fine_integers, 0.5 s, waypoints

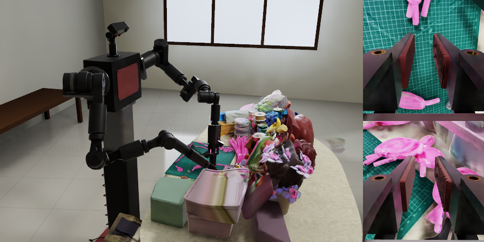R 579 -142 41, 63 45 -64, 65 -76 10, 22. L 524 -70 34, 5 -30 -95, -8 -95 29, 21. Camera 939 -1677 888, -32 88 -34, 94 34 0
57913,-14247,4080,-24846,-9876,-12164,2233,52416,-6979,3365,28397,-1075,956,2054

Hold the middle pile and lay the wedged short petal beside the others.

58024,-14082,3602,-24722,-9909,-12228,2414,53196,-6544,2841,28375,-942,917,2200
